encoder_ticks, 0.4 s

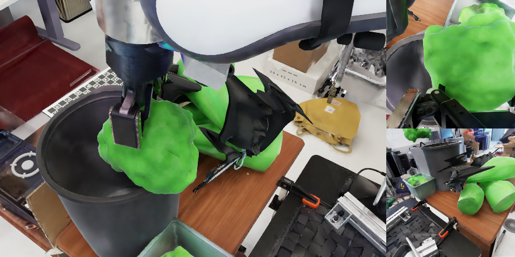R joints 2 -11 20 -114 4 108 -5, 478 216 427, 7 4 -100, -44 90 1, 68. Camera 208 462 821, 40 -54 -74, -80 -60 0
2072,1918,2279,754,2098,3271,1994,68

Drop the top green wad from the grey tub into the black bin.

2065,2182,2264,977,1997,3246,2017,28
